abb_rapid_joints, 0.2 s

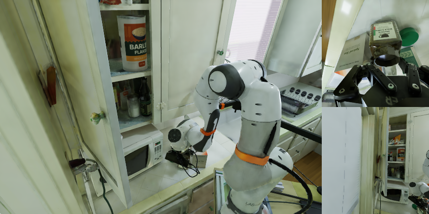R joints -56 16 12 -148 -94 149 149, 274 -333 118, -14 -52 -84, 96 -26 0, 61. Camera 234 466 940, 21 -83 -51, -97 -24 0
MoveAbsJ [-56.5,15.8,12.4,-148.2,-94.2,149.3,149.4], vmax, fine, tool0;
g_MoveTo 60.6;

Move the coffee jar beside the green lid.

MoveAbsJ [-56.6,16.2,12.3,-148.0,-94.7,149.9,149.6], vmax, fine, tool0;
g_MoveTo 20.4;
